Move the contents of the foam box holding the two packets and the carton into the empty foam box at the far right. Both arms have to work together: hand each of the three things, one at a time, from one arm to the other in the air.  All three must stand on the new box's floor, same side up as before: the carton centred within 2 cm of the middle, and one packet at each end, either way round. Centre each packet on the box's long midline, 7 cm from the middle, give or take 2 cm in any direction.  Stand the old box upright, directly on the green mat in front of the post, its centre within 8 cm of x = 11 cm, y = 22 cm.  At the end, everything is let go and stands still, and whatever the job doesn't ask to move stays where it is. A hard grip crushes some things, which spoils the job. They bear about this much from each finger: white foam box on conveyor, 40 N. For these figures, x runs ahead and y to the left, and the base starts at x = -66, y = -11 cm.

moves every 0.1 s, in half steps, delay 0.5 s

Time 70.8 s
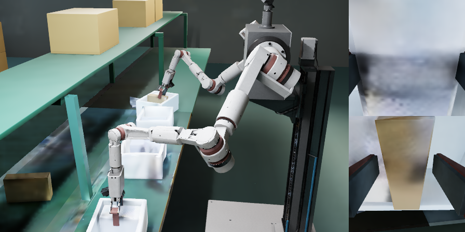C520 R477688864467593517458501409055e549643782 L450701539499600500504500600068e525605494 E500545

R501490504 L496482499
R501494504 L498480498
R500496502 L500474500
L498480500
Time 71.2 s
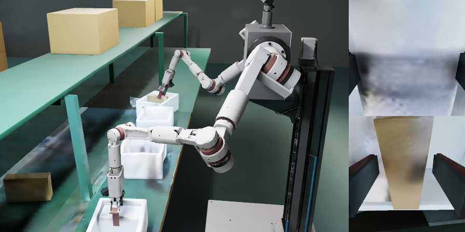C520 R477688864467593517458501409055e549643782 L450701539500600500504500600067e524605494 E500545

R500496502 L498480500
R500494502 L498474500
R500496502 L498482498
R500494502 L498482500
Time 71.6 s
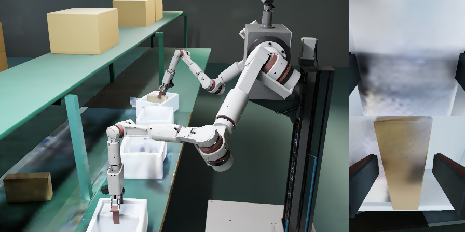C520 R477687863467593516458501409055e549643782 L451697538501600500504500600067e524603494 E500545

R500492500 L498474500
R500494500 L498480500
R500494502 L498482500
R500494502 L500476500
